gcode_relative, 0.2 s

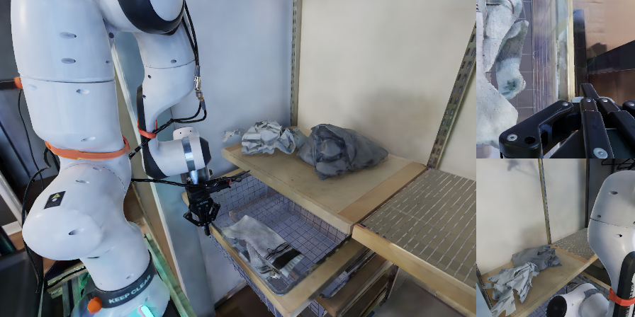R 251 109 -142, -11 -34 -93, -99 8 9, 0. Camera 10 -436 415, 52 72 -45, 79 -61 -8

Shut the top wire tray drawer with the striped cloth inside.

G91 G1 X19.4 Y-1.1 Z-1.3 A0.1 B-2.1 C0.6 S0.0
